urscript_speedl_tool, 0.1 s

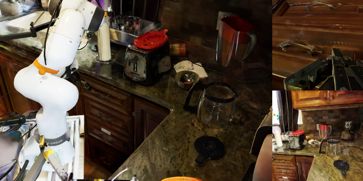R -265 1012 1440, 59 78 21, -63 29 72, 0. Camera 902, 0 58 81, 100 0 0

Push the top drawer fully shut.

speedl(in_tool([0.004, -0.003, -0.002, 0.00, 0.00, 0.00]), a=5)
rq_move(254)
